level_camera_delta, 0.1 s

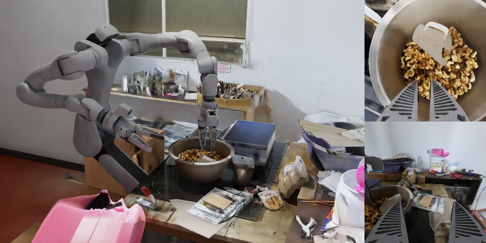R -109 635 1474, 88 34 -32, -34 0 -94, 119. L 120 751 1688, 0 100 1, -99 0 -16, 28. Camera 871, 0 34 94, 100 0 0

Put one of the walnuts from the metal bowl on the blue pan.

R500500500500500500499 L499507499500500500499
